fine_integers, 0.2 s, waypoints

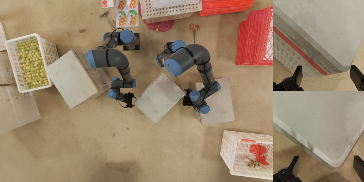R -378 -389 211, 16 38 -91, 97 12 22, 87. L -563 51 205, -24 -62 -74, -92 -11 39, 79. Camera -242 -56 1617, -15 8 -99, 21 -97 -11
-37842,-38904,21090,-19186,-22509,-6046,8722,-56293,5124,20543,19192,-14862,2687,7893

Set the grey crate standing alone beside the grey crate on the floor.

-37842,-38904,25090,-19215,-22543,-6026,8760,-56293,5124,25543,19270,-14744,2791,8760
